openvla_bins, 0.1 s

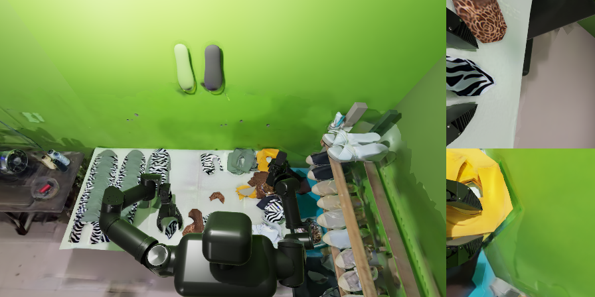R 339 83 1437, 32 -28 91, 91 37 -21, 40. L -280 440 1268, 6 96 27, -99 8 -7, 82. Camera 1328, 1 -52 -85

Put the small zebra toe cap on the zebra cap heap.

128 128 128 128 128 128 98 128 128 129 128 126 128 218
